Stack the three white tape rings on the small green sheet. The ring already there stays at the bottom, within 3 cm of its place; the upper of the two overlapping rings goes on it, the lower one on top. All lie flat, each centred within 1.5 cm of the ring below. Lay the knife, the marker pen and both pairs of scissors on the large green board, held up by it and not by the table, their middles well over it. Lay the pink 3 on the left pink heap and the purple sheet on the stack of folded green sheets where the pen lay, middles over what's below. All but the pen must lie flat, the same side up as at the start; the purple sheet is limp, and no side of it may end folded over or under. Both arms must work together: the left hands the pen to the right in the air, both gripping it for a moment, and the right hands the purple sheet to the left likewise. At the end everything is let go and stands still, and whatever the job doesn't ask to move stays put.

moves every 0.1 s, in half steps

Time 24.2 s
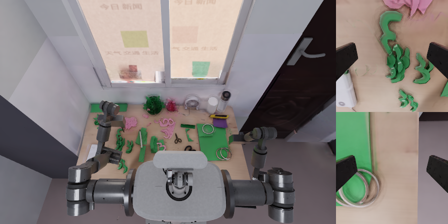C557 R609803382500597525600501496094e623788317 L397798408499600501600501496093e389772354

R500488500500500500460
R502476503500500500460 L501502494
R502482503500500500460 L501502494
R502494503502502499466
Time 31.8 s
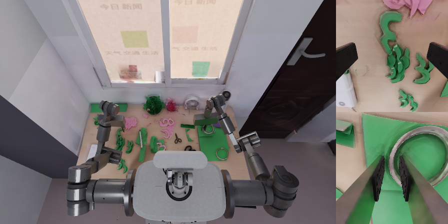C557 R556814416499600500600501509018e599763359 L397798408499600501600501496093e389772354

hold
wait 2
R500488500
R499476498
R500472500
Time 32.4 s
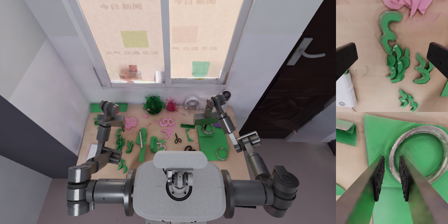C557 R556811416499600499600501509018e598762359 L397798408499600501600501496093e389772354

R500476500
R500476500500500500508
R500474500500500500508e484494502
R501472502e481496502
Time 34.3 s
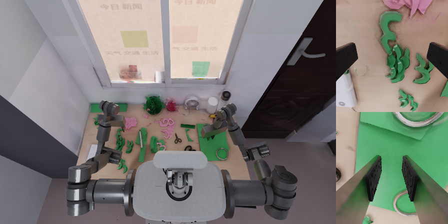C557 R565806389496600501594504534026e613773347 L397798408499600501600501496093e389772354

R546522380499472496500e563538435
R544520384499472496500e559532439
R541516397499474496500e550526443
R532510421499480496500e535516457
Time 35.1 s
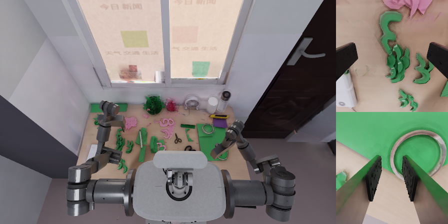C557 R576811362499600500583501555026e626780332 L397798408499600501600501496093e389772354

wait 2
R502512499
R500524497
R500524497
R502522499
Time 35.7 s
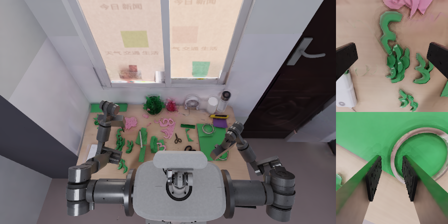C557 R576815362499600500583501556026e628781330 L397798408499600501600501496093e389772354

R500524500
R500514500e513496500
R500504500500500500474e509494505
R501500502500500500474
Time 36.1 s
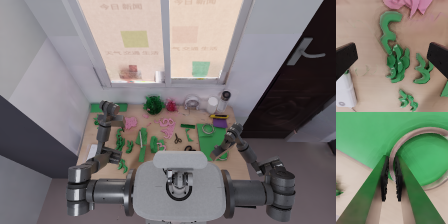C557 R576817362499600500583500556008e630781329 L397798408499600501600501496093e389772354

R500500500500500500493
R500500500500502500495
R500500500500502500495
R500500500500500500495
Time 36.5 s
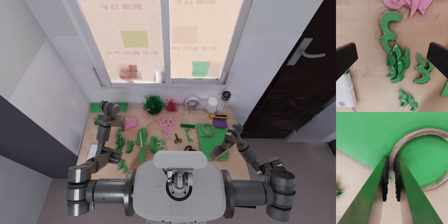C557 R576817362499600500583501555007e630781329 L397798408499600501600501496093e389772354

R500488500
R500476500
R500472500
R500472500
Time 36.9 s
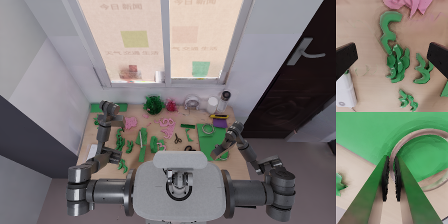C557 R576814361499600499583501555007e629781331 L397798408499600501600501496093e389772354

R500472500
R498472501e502482529
R498472501e506478531
R501480502
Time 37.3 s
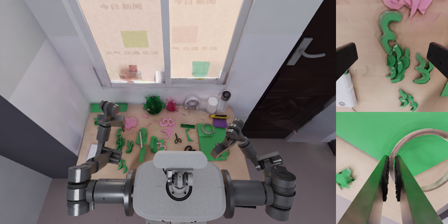C557 R576808361499600500583501555007e629778336 L397798408499600501600501496093e389772354

R501492502
hold
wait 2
R496500508500498500495e495498507
R487500528500492500495e488492517
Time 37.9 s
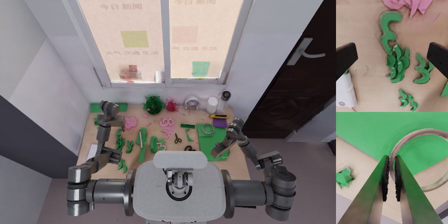C557 R576806362499600500583501556007e628777337 L397798408499600501600501496093e389772354

R472498555498486501495e479486532
R462498578498482504495e471478543
R460496595501478504495e466472550
R459496603501474502495e461466554
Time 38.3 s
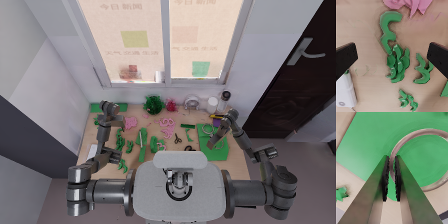C557 R569806377497600499574503567007e623773345 L397798408499600501600501496093e389772354

R460498608500474500495e458460556
R465498604502474499495e458460553
R475498594503476498495e462462545
R482498578502480499495e468466538
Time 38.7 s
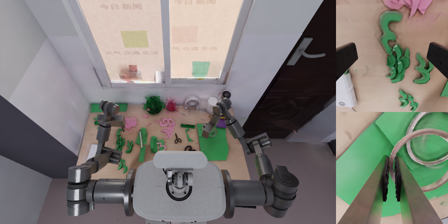C557 R561806401498600499557502582006e614764357 L397798408499600501600501496093e389772354

R487498558500484497495e475472530
R492498535500490497495e484482518
R497498512e494494505
hold
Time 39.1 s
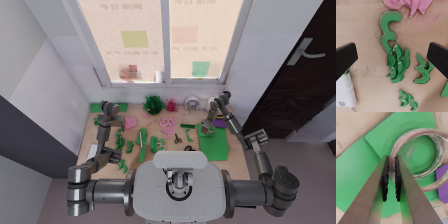C557 R560806408500600499552501585006e610760361 L397798408499600501600501496093e389772354

hold
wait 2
R498512501
R497524502
R495526504
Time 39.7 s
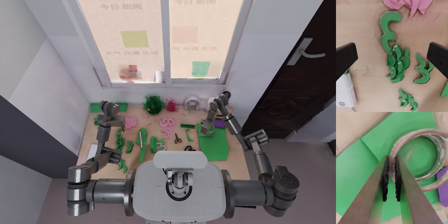C557 R560809408500600500552500585006e610761360 L397798408499600501600501496093e389772354

R497516502
R500512500e484516487
R500512500e483520485
R499508498500502500514
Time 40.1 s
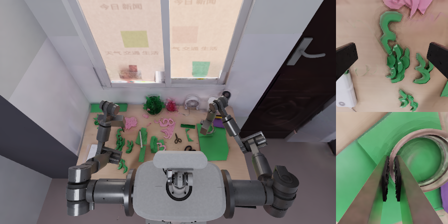C557 R559812409500600500552500585011e608764358 L397798408499600501600501496093e389772354

R499502498500500500513
hold
hold
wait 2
R500488500
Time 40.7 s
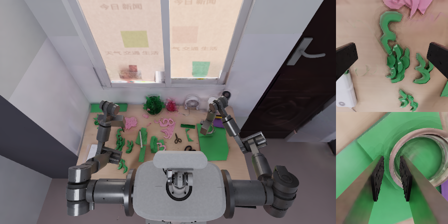C557 R559812409500600500552500585020e608764358 L397798408499600501600501496093e389772354

R500476500
R500472500
R500476500
R498476501500500500540e486500501
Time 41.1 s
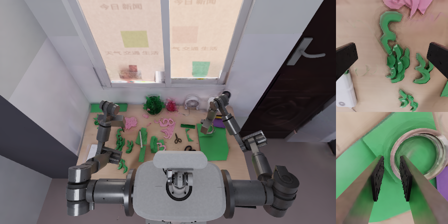C557 R560807408500600499552501585020e607762359 L397798408499600501600501496093e389772354

R498474501500500500540e481500502
R499474498500500500525
R500472500500500500505
R498484501
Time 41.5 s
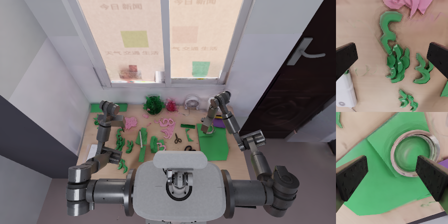C557 R560801409500600499552501585064e605761360 L397798408499600501600501496093e389772354

R500496500
Re493506495
Re492506496
hold
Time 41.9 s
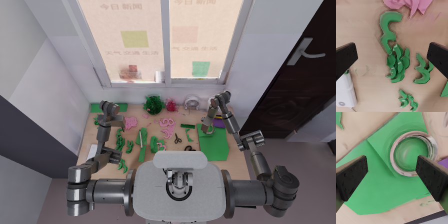C557 R559801409500600500552501585064e604761360 L397798408499600501600501496093e389772354

hold
hold
hold
L500488500500500500460
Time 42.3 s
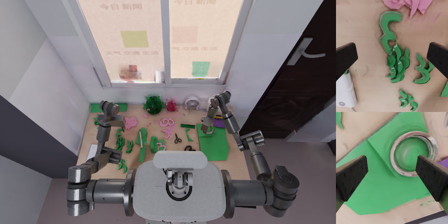C557 R559801409500600500552501585064e604761360 L397798408499600501600501496084e389772354

L500476500500500500460
L501484502500500500471
L501496502500500500487
hold
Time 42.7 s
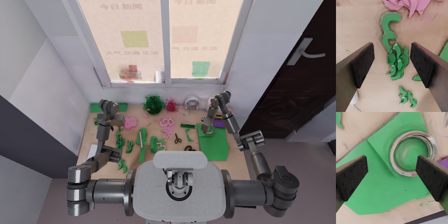C557 R559801409500600500552500585064e604761360 L397795408499600501600501496046e389771356

hold
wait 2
L503502500e502500499
L514506499500496500500e506502498
L529510498498492501500e513504497
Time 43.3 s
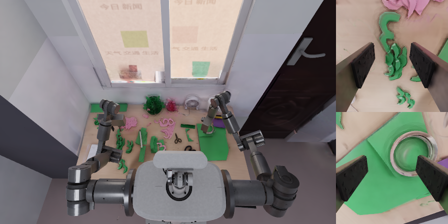C557 R559801409500600500552500585064e604761360 L399796408499600501600501499045e390771355

L543516497498488501500e522506498
L555520495498484501500e528508496
L565522492497484500500e532508495
L575524489497482500500e536510494
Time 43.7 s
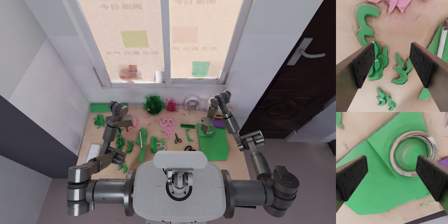C557 R559801409500600500552500585064e604761360 L410799407499600499600502509045e395772355

L584526487498478501500e541510493
L590526482500476503500e544510491
L595524479498476501500e548510490
L600522475500476500500e550508489
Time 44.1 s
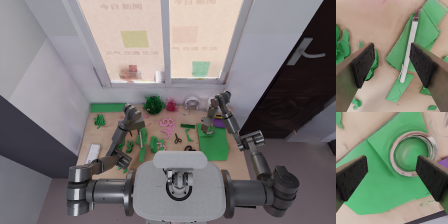C557 R559801409500600500552500585064e604761360 L432805403498600498595503530045e406775353

L601520474501476502500e550508489
L599518471500476500500e549506487
L598514466502476499500e549506487
L592512465503478500500e544504485
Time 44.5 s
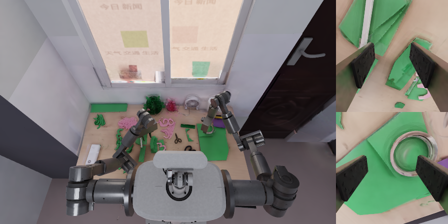C557 R559801409500600500552500585064e604761360 L451809397498600498588503547045e415776351

L588510466502478499500e543502487
L581508467503480498500e540502486
L571504470503482498500e536502487
L560502473502484499500e531500491
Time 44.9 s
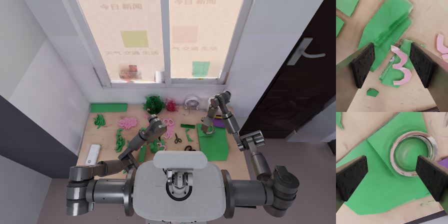C557 R559801409500600500552500585064e604761360 L470810389499600500579500562045e424776348

L548500477502488499500e525498493
L535500483502492499500e518500494
L520500490e509500495
L508500497e503500498
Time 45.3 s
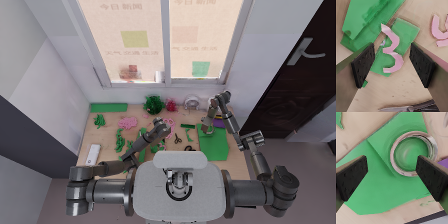C557 R559801409500600500552500585064e604761360 L476810386500600501575499566045e428776347

hold
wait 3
L497512500
L496524498
L496520498
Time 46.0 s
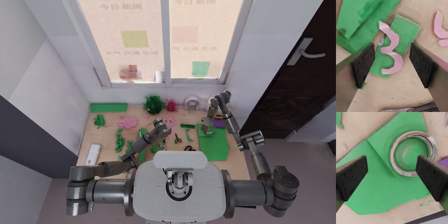C557 R559801409500600500552500585064e604761360 L477813386501600501575499566045e427777346

L497518500e471500512
L499520498e468500515
L497512500
L498504501500500500460
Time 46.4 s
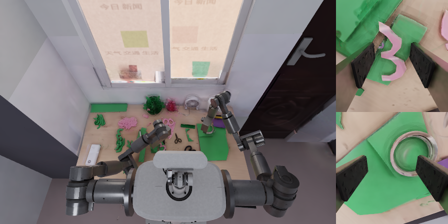C557 R559801409500600500552500585064e604761360 L476816386500600501575499566036e423777347

L500500500500500500460
L500500500500500500474
L500500500500500500475
L500500500500500500475
L500500500500500500475
L500488500
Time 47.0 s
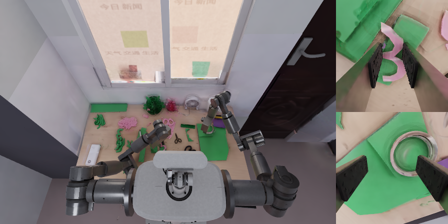C557 R559801409500600500552500585064e604761360 L476816386501600501575499566025e423777347

L500476500
L500472500
L500472500e495484522
L501472502e491482525
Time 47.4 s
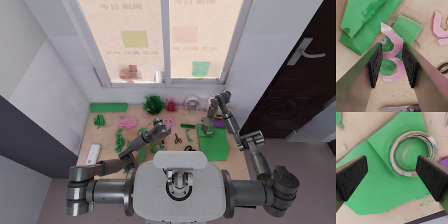C557 R559801409500600500552500585064e604761360 L476810386501600501575499566025e424774350

L501472502
L500472500
L500480500
L501492502e491492512
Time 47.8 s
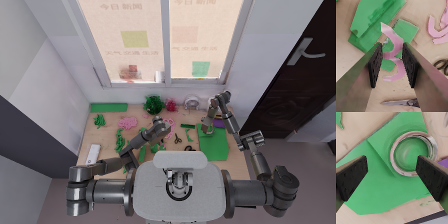C557 R559801409500600500552500585064e604761360 L476806386500600501575499566025e424772353

Le489494511
hold
hold
hold
L495502504e496500501
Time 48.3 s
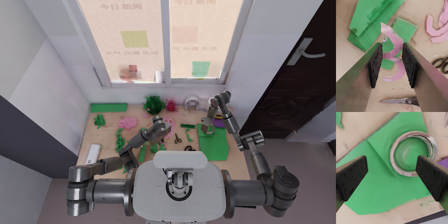C557 R559801409500600500552500585064e604761360 L476805386500600501575499566025e423771354

L481506518498504501490e483498508
L461512538498510504490e471492518
L442516556499514506490e456488525
L425516569498518504490e444482529
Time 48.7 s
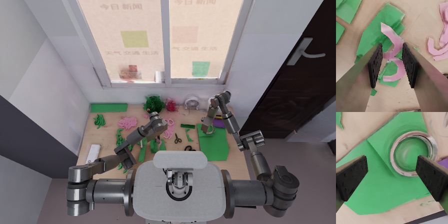C557 R559801409500600500552500585064e604761360 L467808395498600500581502558025e416769358

L409514582497518505490e436476532
L397510589495518504490e432470536
L389504592497520502490e425466534
L382496593500518500490e424462532
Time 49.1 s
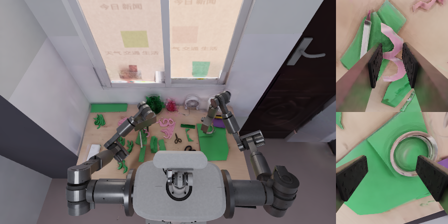C557 R559801409500600500552500585064e604761360 L444810414495600498590505544025e401763365

L378490591500518497490e423462528
L380482584500516497490e427458524
L388476575502514496490e435460521
L401474565503512495490e443464515
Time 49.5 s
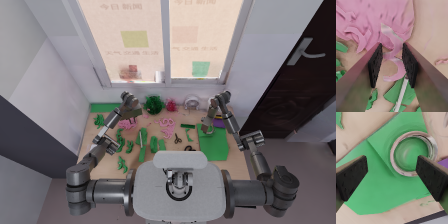C557 R559801409500600500552500585064e604761360 L420806431498600499595503532025e387755370

L417478550503510495490e452468510
L437482537502506496490e464476506
L463488521503502498490e480486503
L486494508e490496500
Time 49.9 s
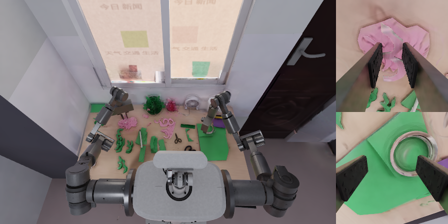C557 R559801409500600500552500585064e604761360 L408803438500600501596500529025e379750371

hold
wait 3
L500512500
L500524500
L500528497
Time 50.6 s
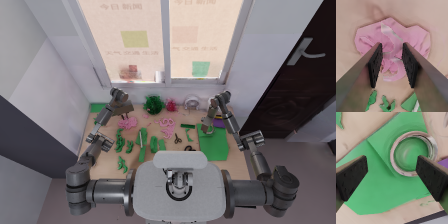C557 R559801409500600500552500585064e604761360 L408805438501600501596499528025e379751371

L502528499
L500528500
L500528500
L500528500
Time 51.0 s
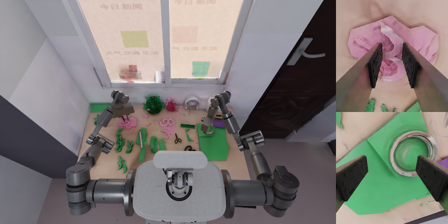C557 R559801409500600500552500585064e604761360 L408812438500600501596499529025e379754369

L499524498
L499518498
L500514500
L500508500500500500515
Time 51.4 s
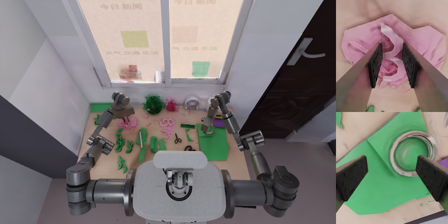C557 R559801409500600500552500585064e604761360 L408815438500600501596499529025e379755368

L500502500498500501515
L500500500500500500509
hold
hold
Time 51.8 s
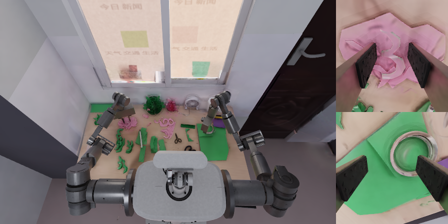C557 R559801409500600500552500585064e604761360 L408816438500600501596499528040e380755368

hold
L500488500
L500476500
L501472502
